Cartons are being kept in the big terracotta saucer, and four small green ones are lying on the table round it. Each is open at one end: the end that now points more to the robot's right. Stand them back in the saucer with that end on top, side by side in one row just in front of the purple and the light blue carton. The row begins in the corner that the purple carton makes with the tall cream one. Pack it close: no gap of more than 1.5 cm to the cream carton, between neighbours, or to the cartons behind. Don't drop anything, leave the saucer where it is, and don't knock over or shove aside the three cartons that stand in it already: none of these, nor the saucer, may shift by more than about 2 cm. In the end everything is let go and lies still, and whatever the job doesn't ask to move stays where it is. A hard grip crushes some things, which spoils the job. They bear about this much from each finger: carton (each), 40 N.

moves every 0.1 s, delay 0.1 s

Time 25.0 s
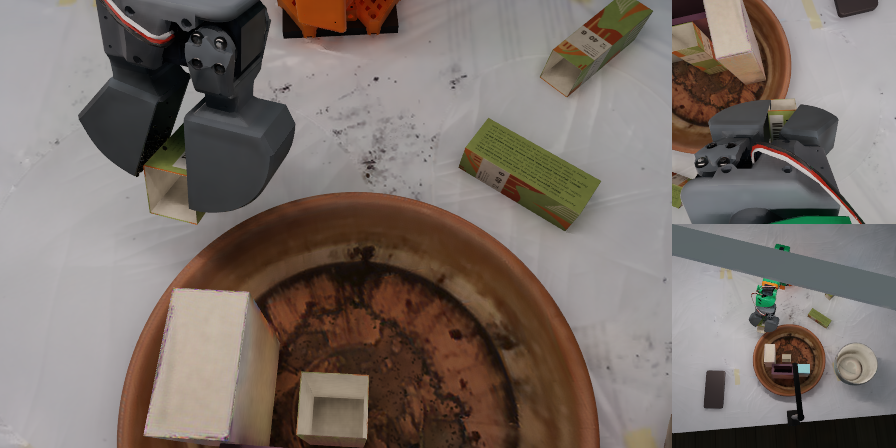C565 R479564285487589456404499526025

R523489492486486505490
R523490492486486504490
R523491493486486504490
R524491493485486503490
R524491492485486503490
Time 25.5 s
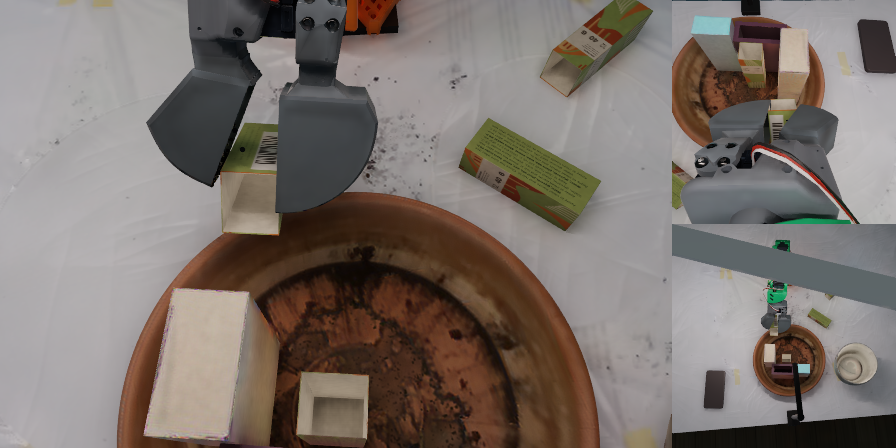C565 R490559280493574433400494503025

R524493493485486503490
R524493493484487502490
R525494494484487502490
R525495494484487502490
R524497493484488501490
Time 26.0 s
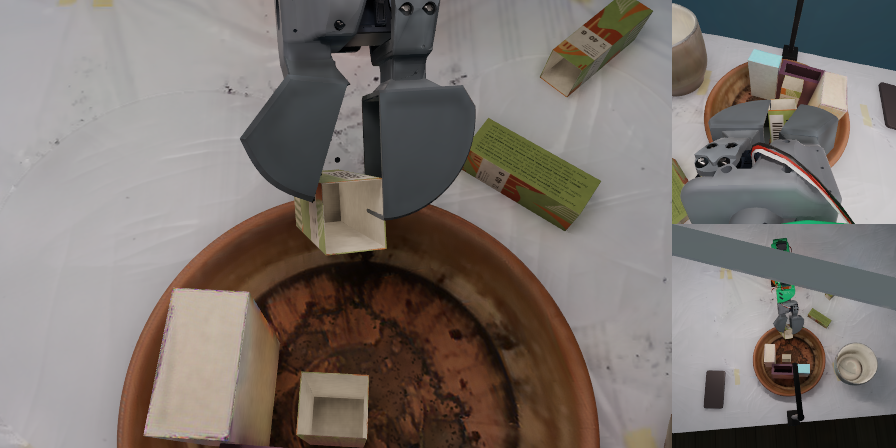C565 R502556275508553416403486482025

R524499493483489501490
R524502492483489501490
R524508491485490501490
R522518488487492501490
R518523487489494501490
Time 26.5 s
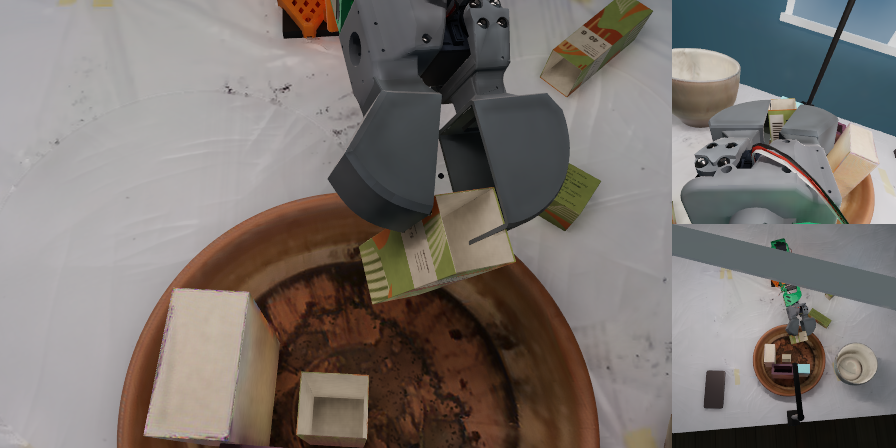C565 R513552270523518404407476473025

R511522491495497502490
R505522492498499502490
R500519491498501501490
R498517490499502501490
R498515492499502502490
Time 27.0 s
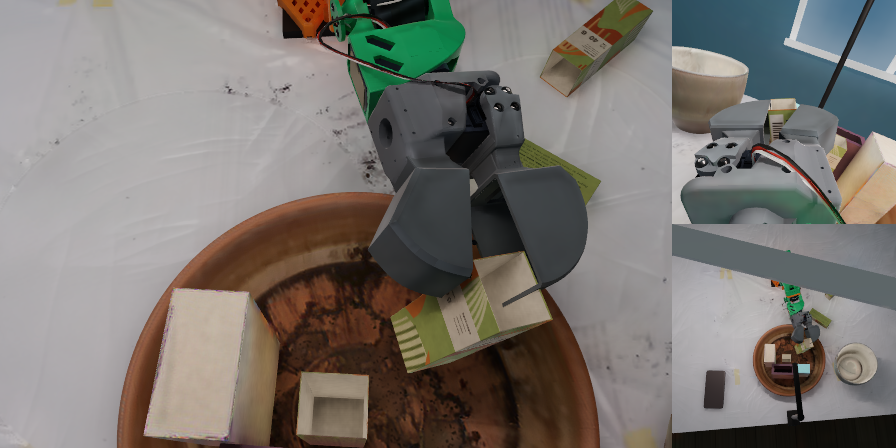C565 R517558266527506404408471473025

R497513493
R497513494500502501490
R497512494499502501490
R497512493499502501490
R497511495
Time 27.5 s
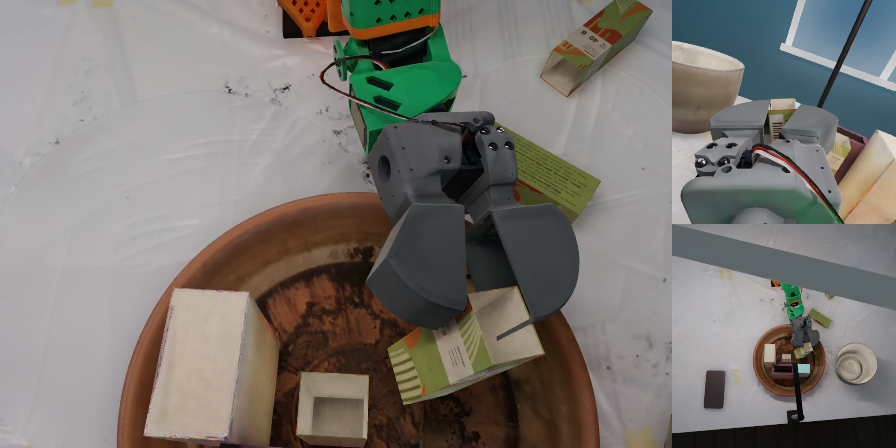C565 R517561263525501403408469476025

R498510497
R498507499
R498507499
R498507499
R498507499
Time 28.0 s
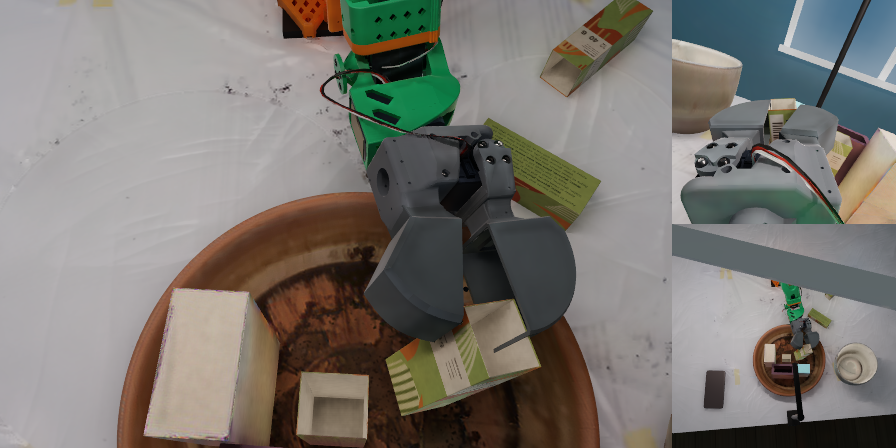C565 R516562262525500403408469476025

R499504499
R499502500
hold
hold
R499504496
R498506491500502499490
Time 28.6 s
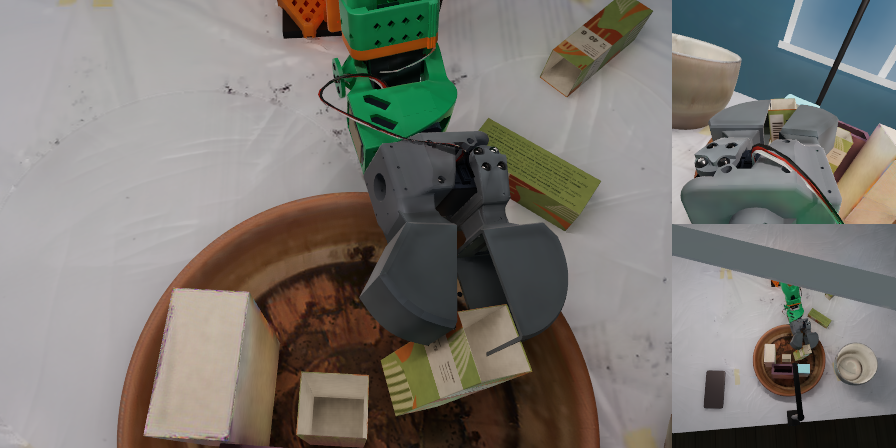C565 R516564261524501403408469477025

R495507488500503497490
R492508488501504494490
R490506493501504495490
R490503497501504498490
R490500498500504498490
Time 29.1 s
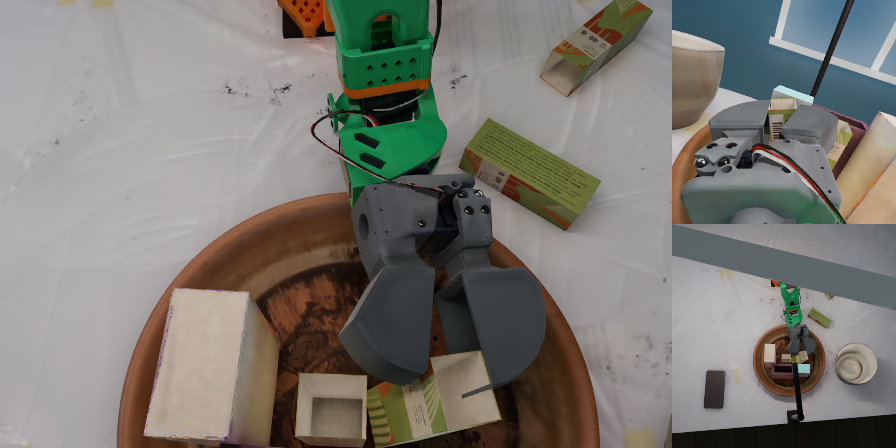C565 R513567257519501402406472481025

R489501498501504498490
R488501499500504499490
R488501499500504499490
R493501499501502494490
R498502500503501490490
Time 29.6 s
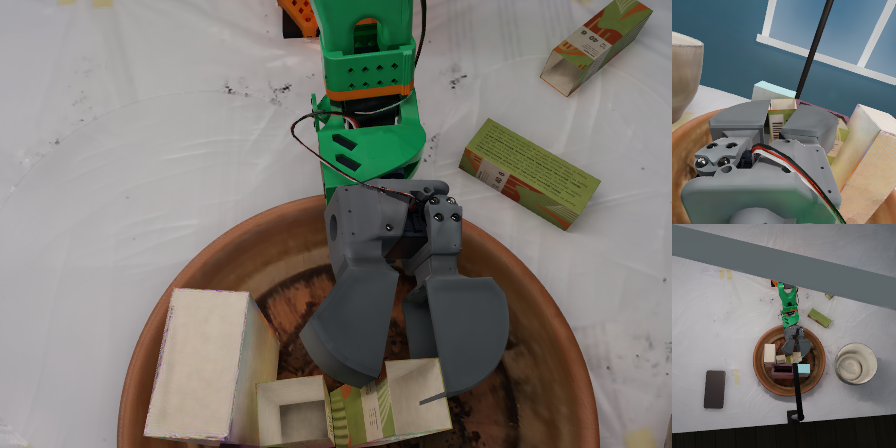C565 R507567256513500401404473488025

R500504500502500493490
R501506500
R501505500501500498514
R500503500501500498506
R500503501
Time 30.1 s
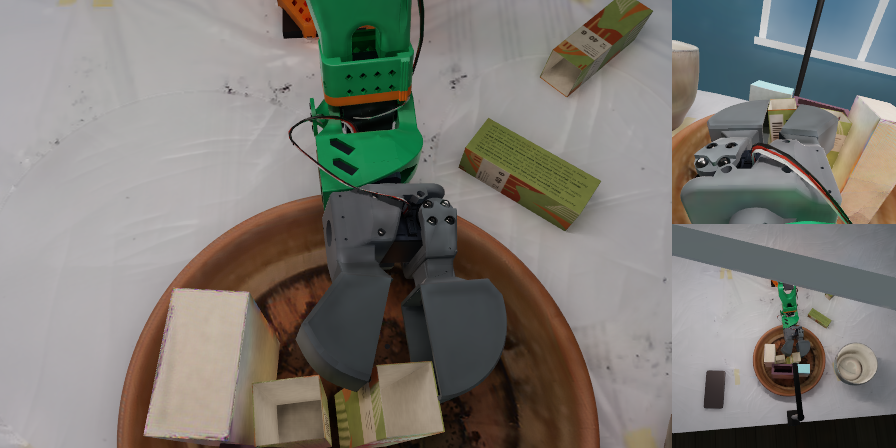C565 R507567256512499401403480488030

R501504501
R500504501
R500503501
hold
R497502502502501495500
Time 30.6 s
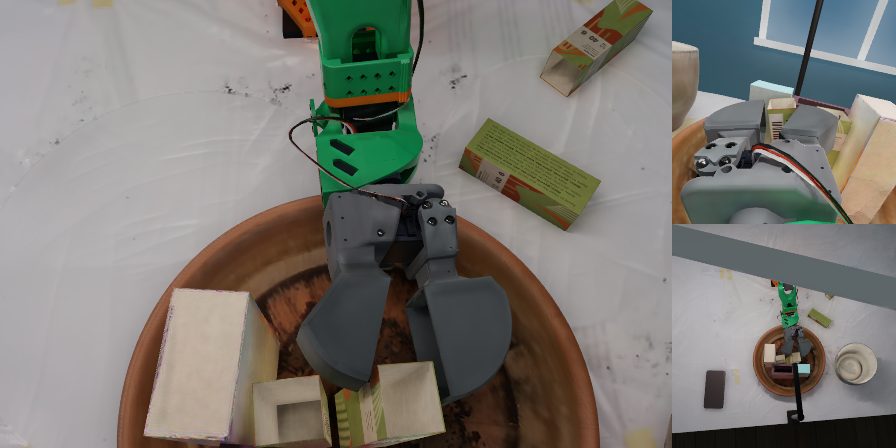C565 R507568256512499401403481488031

R493501503502502491500
R494499502501502494500
R494499502501502495500
R494498502501502492500
R494496502500502492500
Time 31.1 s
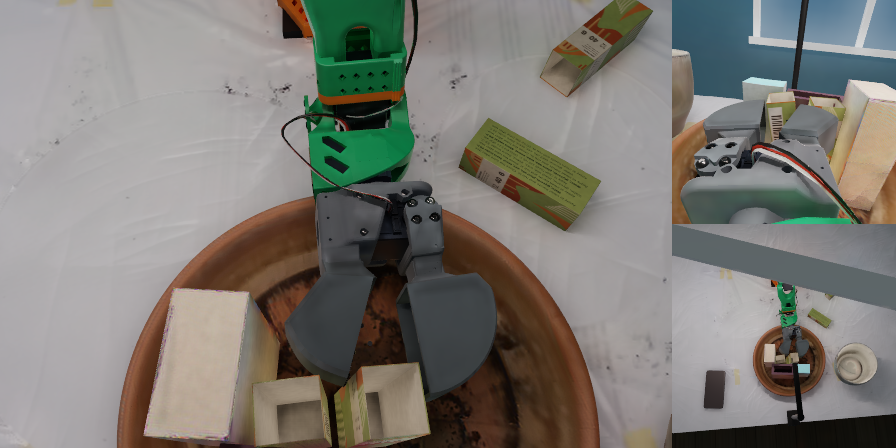C565 R504569257510501400401493490031

R494494502499502492500
R493493502499502491500
R494492501498502493500
R498490500497501497500
R500490500496500499500
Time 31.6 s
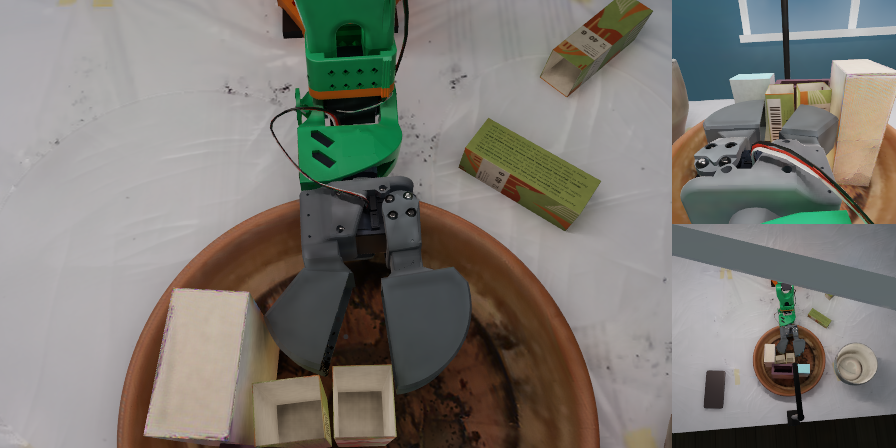C565 R502571258507504400400505494031

R500491500496500499500
R500490499496500499500
R500491499
R500493500
R500496500
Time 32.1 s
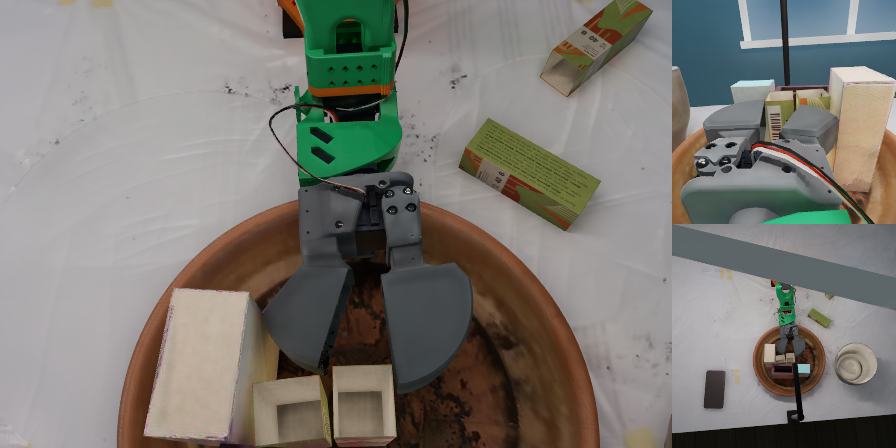C565 R502569258506501400400506494031

hold
hold
hold
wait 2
R499499505500500501507
R499498510500500501507
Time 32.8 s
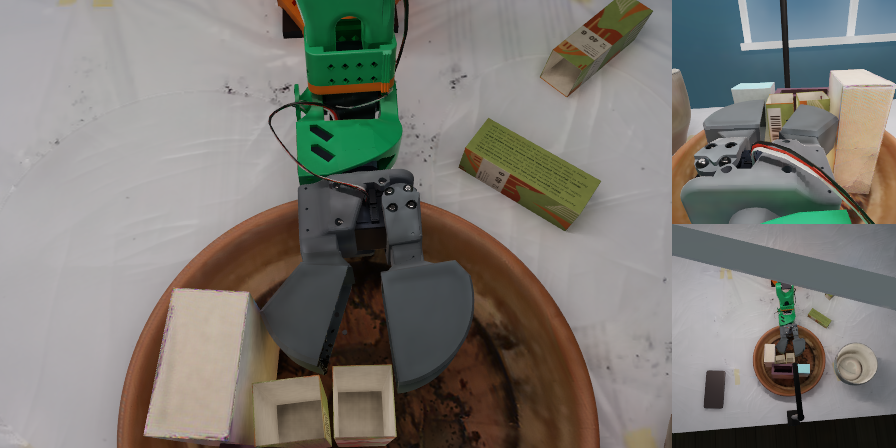C565 R502569259506501400400506494032

R503495511503499495506
R507493508507497490500
R507492508509498487500
R507492509509498485500
R506492509510499484500
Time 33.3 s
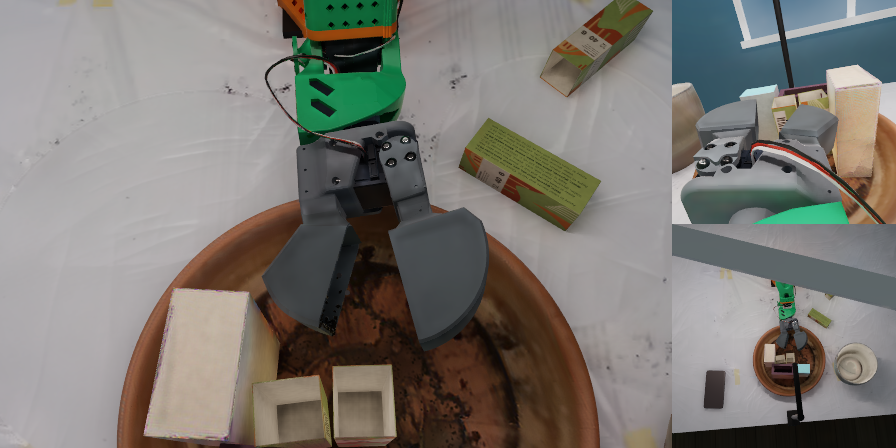C565 R503565263508508401403523494038

R507493509510499485500
R508494509510499485500
R509496509511499485500
R509496509511500486500
R509497509510500486500
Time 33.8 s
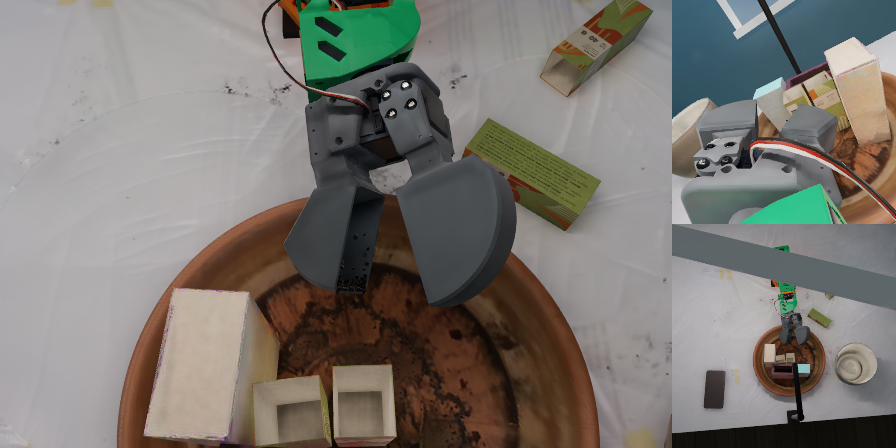C565 R505563267511524404414551502038

R509497509511501486500
R509497509512501486500
R510497509511502486500
R510496508510502487500
R510497508511502488500
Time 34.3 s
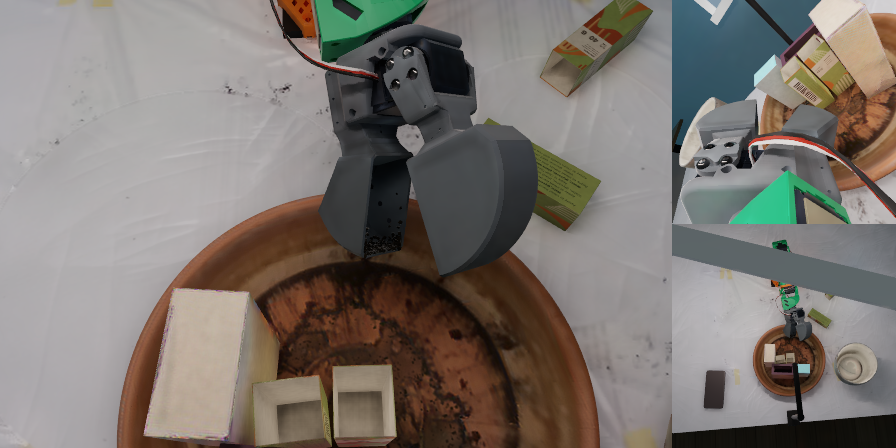C565 R509564273516541410431570520038

R510497509511503487500
R510498509512504487500
R509499509512504488500
R510499509512504489500
R510500510513505490500
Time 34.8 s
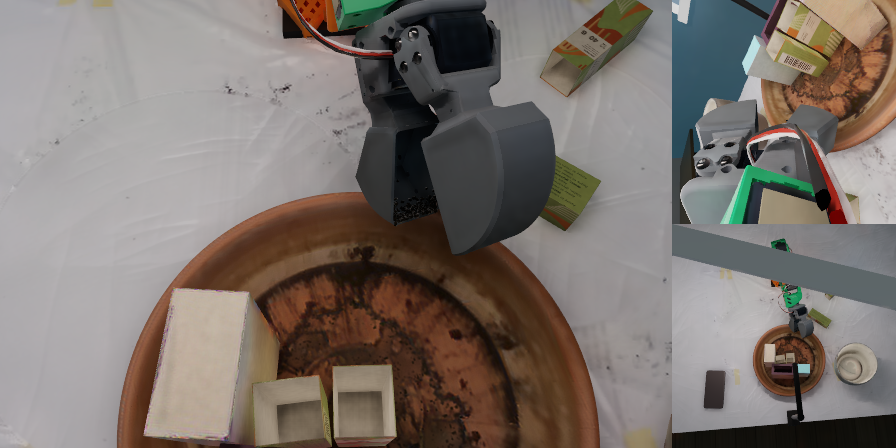C565 R513565277520556419452577542038

R510501510513505490500
R509501510513506490500
R509502510514506491500
R509504510514507492500
R509506511515507492500
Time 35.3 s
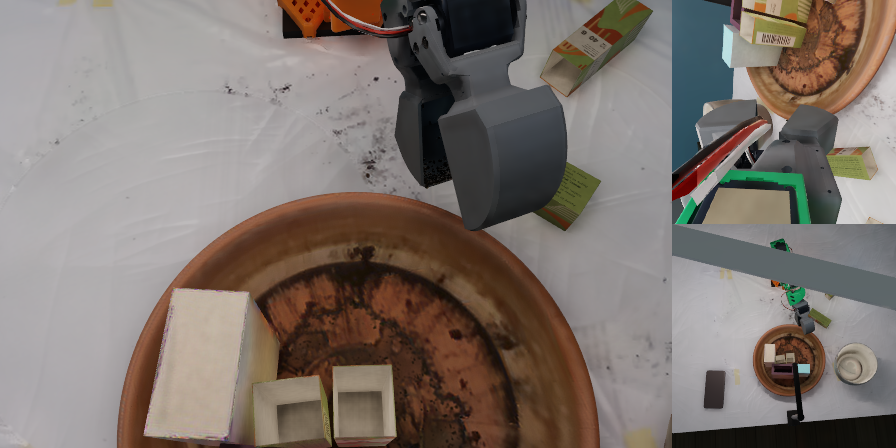C565 R517564282523567430475574562038

R509508512517508493500
R508510512518508495505
R508512512518508496505
R508511513518509496500
R508512513518510497500
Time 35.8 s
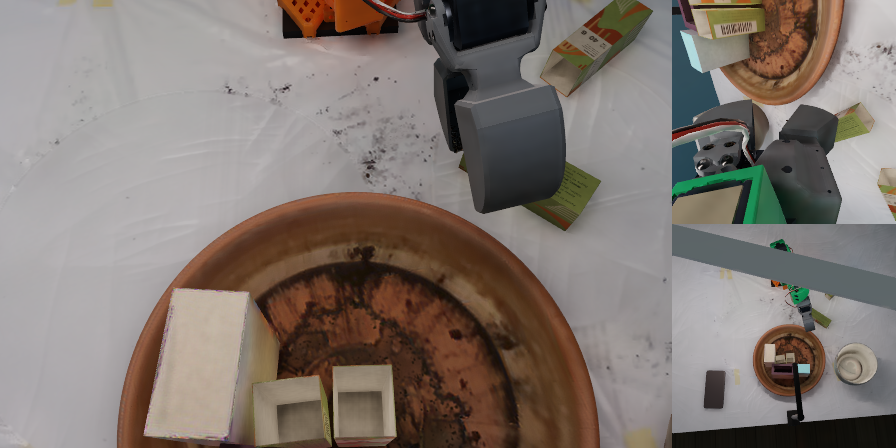C565 R521565288523579443498559581042

R507511513517510498500
R506512513517510499500
R506512513517511500500
R506512513517511500500
R505513513517511501500
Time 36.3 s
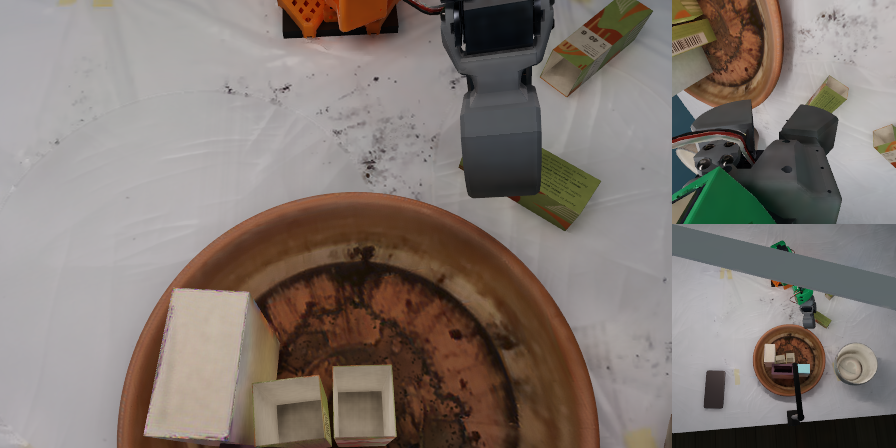C565 R524569293520589460522536591043

R505513513516511502500
R505513514516512503500
R505513514516512504500
R505513513515512505500
R504514513515512506500
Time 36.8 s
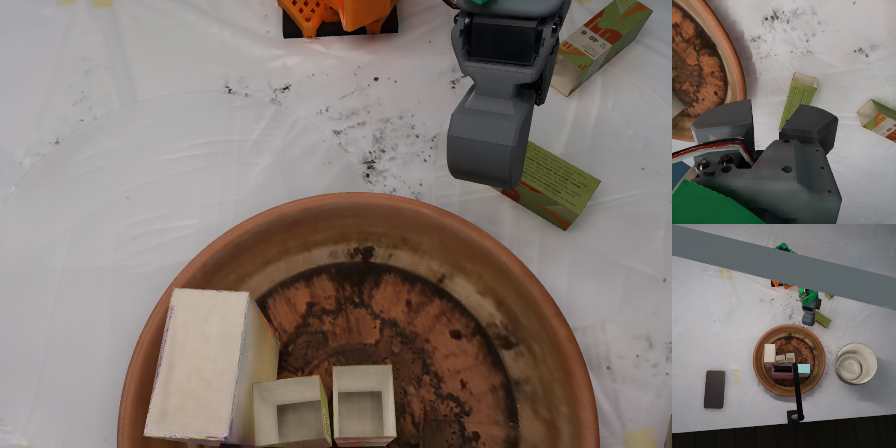C565 R527572299514596477544514588043

R502511509510507505500
R502510508508506505505
R502510508509507505505
R502511509509507506500
R501509507507505505500
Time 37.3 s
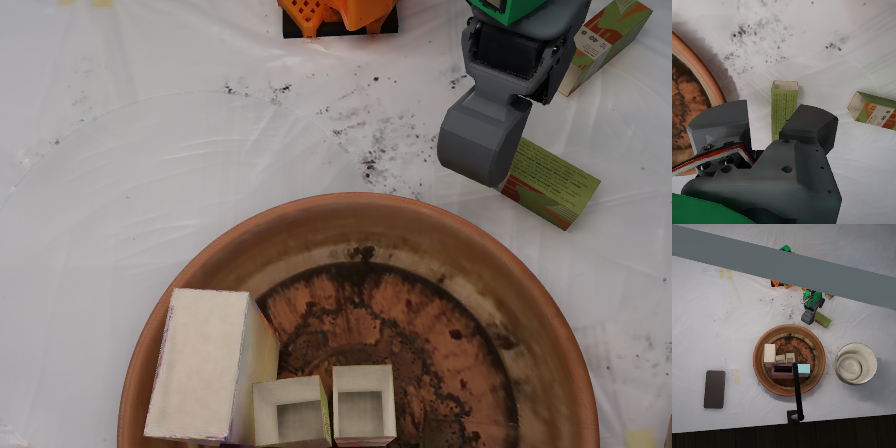C565 R529575303507599489559505581047

R501509506507504505500
R502510506508506506500
R502511507508507506500
R500508506506503505500
R499506504504500503500
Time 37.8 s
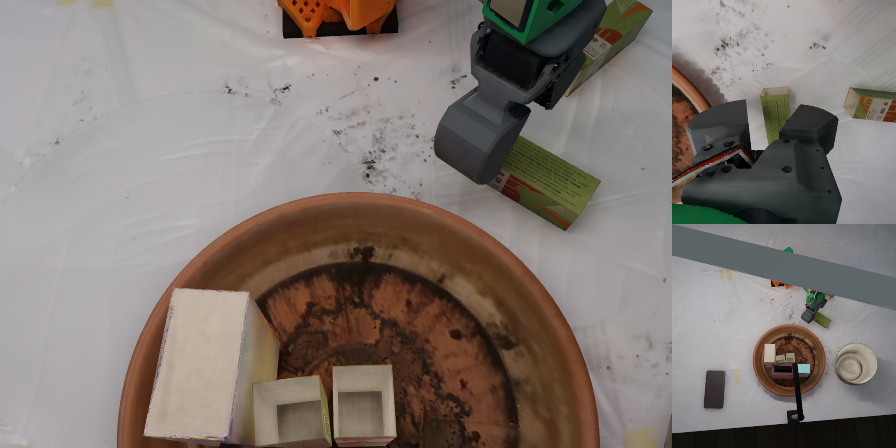C565 R530578304502600496568501574047

R500505503503499503500
R500505503503498503500
R500505502503499503500
R500505502503499502500
R499503502
R499502501
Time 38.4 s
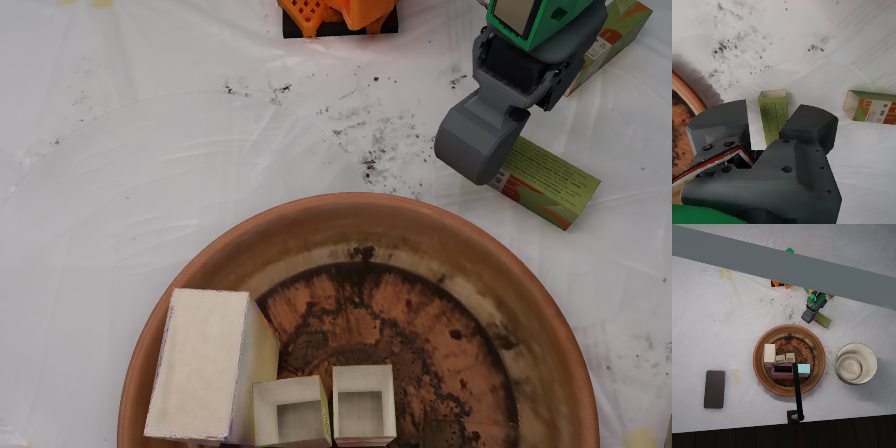C565 R530579305501600498568501574047

hold
hold
hold
hold
R497506498500499500500
R494512496500498500500
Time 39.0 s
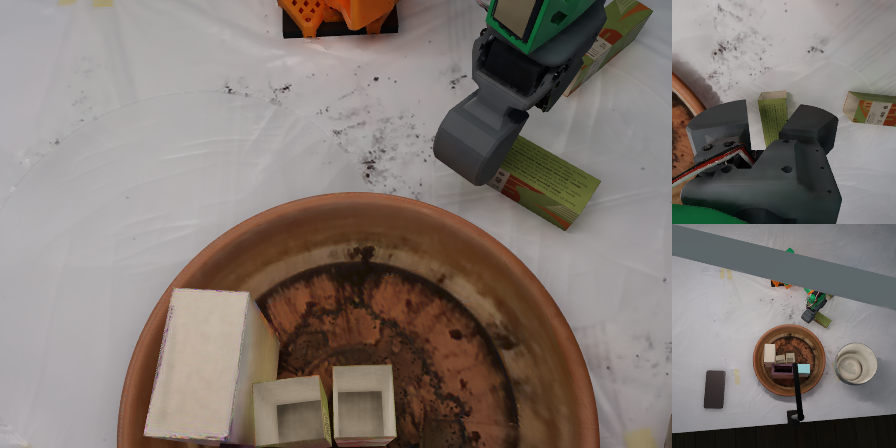C565 R529579305500600499567501574047

R494516497
R496517499
R498513500
R498510500
R498505499500500500471
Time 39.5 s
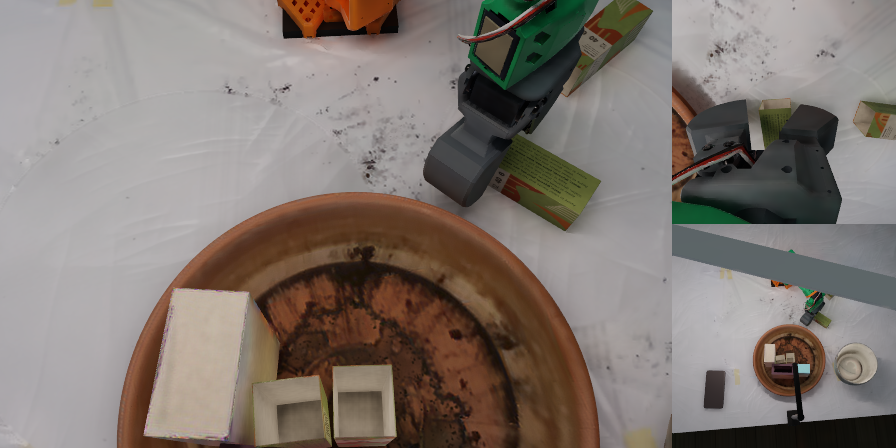C565 R528585304500600499566501575047

R498502499500500500471
R498501499500500500479
R499501499500500500490
R499501500500500500490
R499501499500500500490
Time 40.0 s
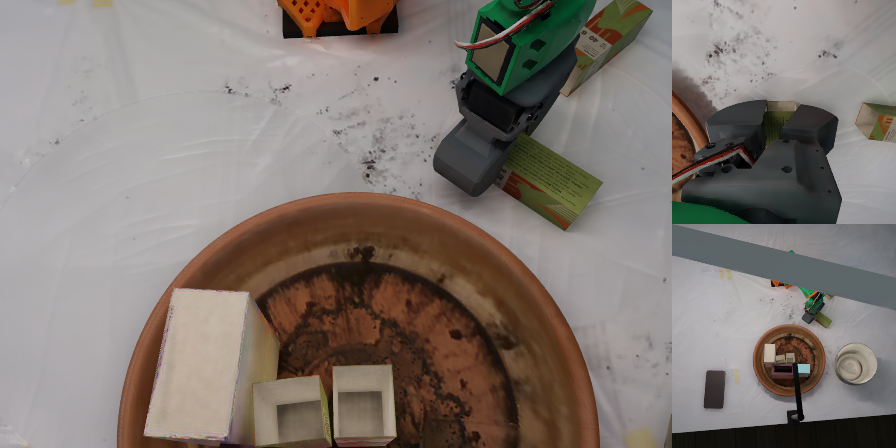C565 R528586304500600499566501575028

R499494500
R499487500
R500478499
R502471497
R504477495496500496490
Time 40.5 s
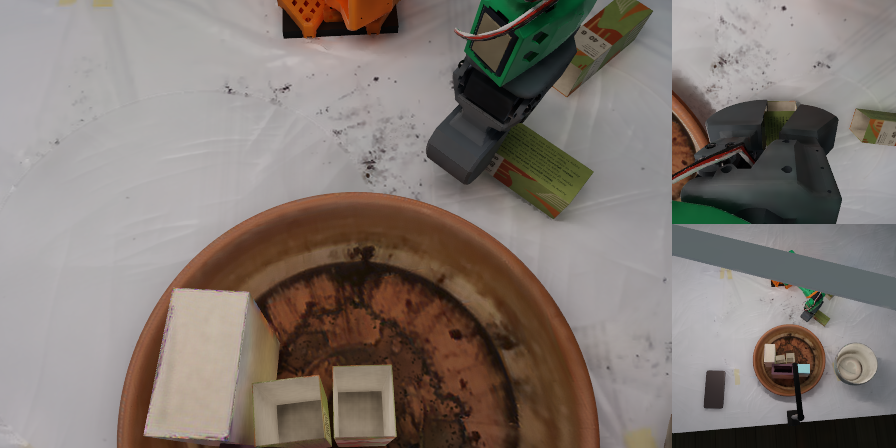C565 R527583306495600506566499575028

R504487495495500496490
R503492496496500497490
R503492496496500496490
R503492496496500496490
R503493496496500497490
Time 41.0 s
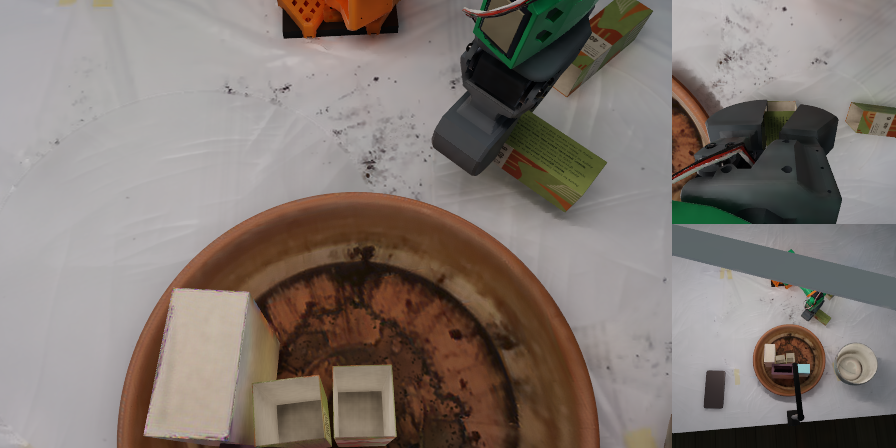C565 R527580305496600504566499575028

R502495497497500498490
R502497498
R501498499
hold
hold
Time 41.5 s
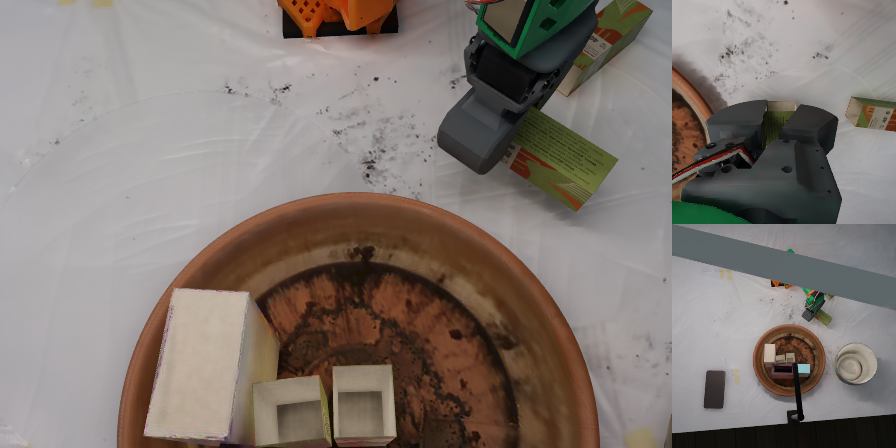C565 R528579305498600501566500575028

hold
hold
R500496498497494498490
R499493497495489496490
R499491495493487495490
R499491495492485496490
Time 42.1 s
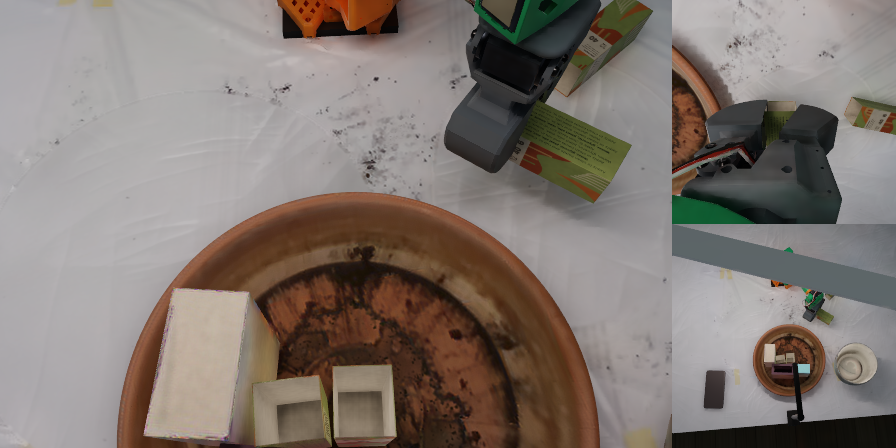C565 R528576303502600496557502582028

R499490494492484496490
R500490493491484496490
R501491492490485497490
R501491492490485497490
R501491492490485498490
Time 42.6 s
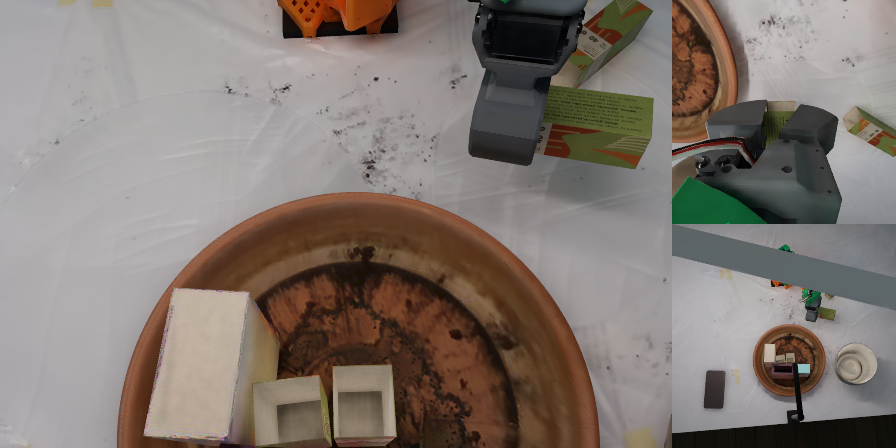C565 R527571301511598483530513594028

R501490491489485498490
R501491491489485499490
R501491491489486499490
R502491491488486500490
R501491490488486500490
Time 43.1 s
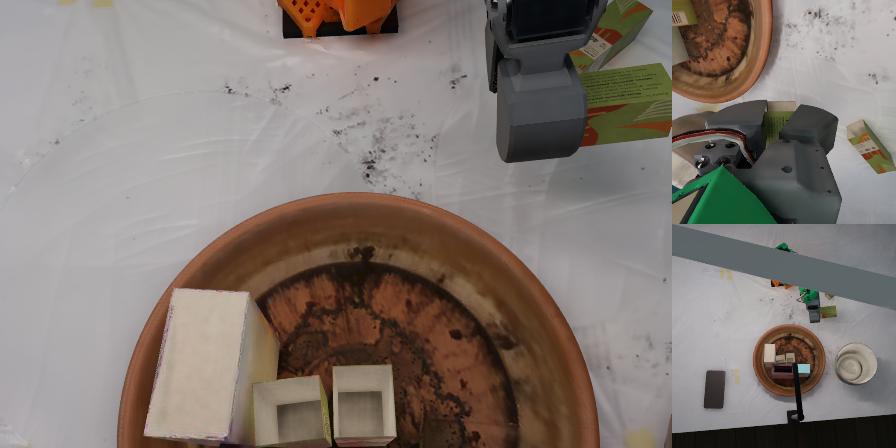C565 R527567297518594470503530595028

R501491490488486501490
R501491490487486501490
R501491490487486501490
R501492491487487502490
R500493491487488503490
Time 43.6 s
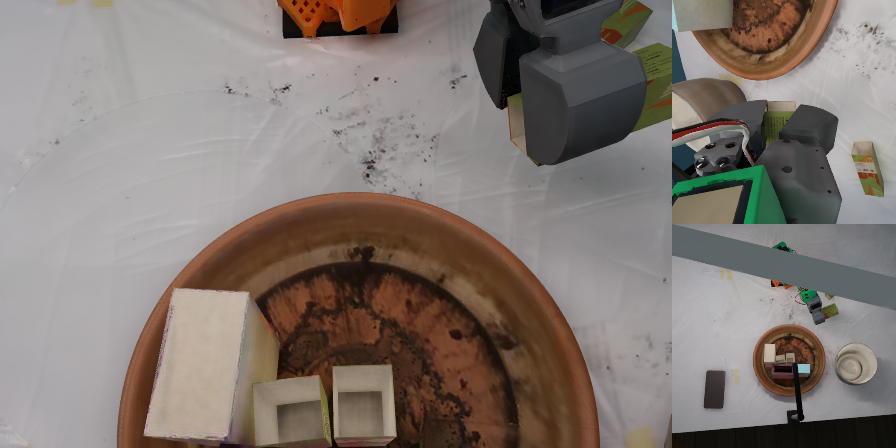C565 R528562292526586456476550583028

R500493491487488503490
R500493490486488504490
R500493490486488504490
R500494490486489505490
R500494491487490505490
